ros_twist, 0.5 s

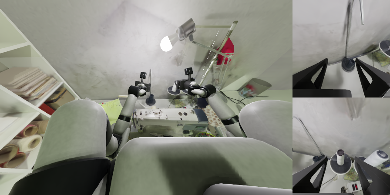R 599 -202 321, 91 18 -37, 21 -98 4, 75. L 628 78 263, 86 -22 -47, -26 -97 -3, 78. Base. Camera 64 62 695, 70 0 -72, 0 -100 0

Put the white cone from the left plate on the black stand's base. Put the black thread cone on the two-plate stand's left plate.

right_twist: {linear: {x: -0.004, y: -0.004, z: 0.006}, angular: {x: -0.11, y: 0.28, z: 0.06}}
right_gripper: {position: 0.075}
left_twist: {linear: {x: 0.003, y: -0.062, z: -0.105}, angular: {x: 0.16, y: 0.30, z: 0.15}}
left_gripper: {position: 0.079}
cmd_vel: {linear: {x: 0.000, y: 0.000}, angular: {z: 0.000}}
